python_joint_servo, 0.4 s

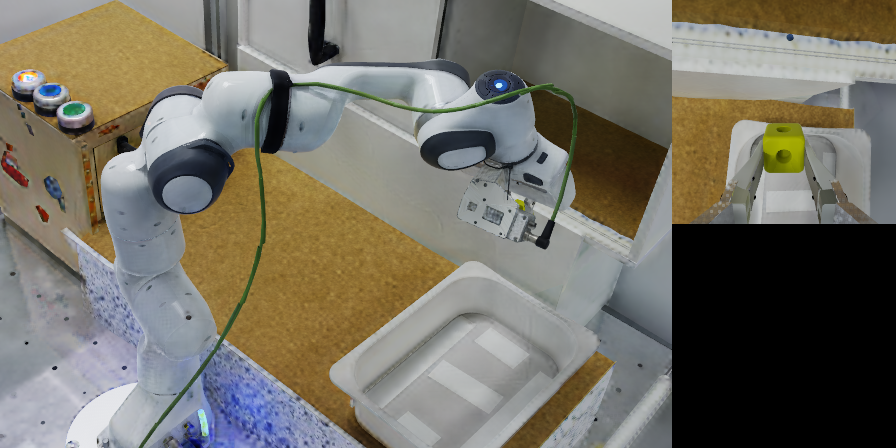R joints -16 -6 -23 -107 11 121 -3, 498 -364 290, 40 -5 -92, 6 -100 8, 32. Camera -635 -896 1279, 58 48 -65, 67 -74 5
arm.servo_j([-0.271, -0.098, -0.405, -1.868, 0.200, 2.120, -0.048])
arm.gripper.move(0.032)

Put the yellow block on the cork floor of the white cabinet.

arm.servo_j([-0.241, 0.013, -0.373, -1.739, 0.280, 2.185, 0.129])
arm.gripper.move(0.000)
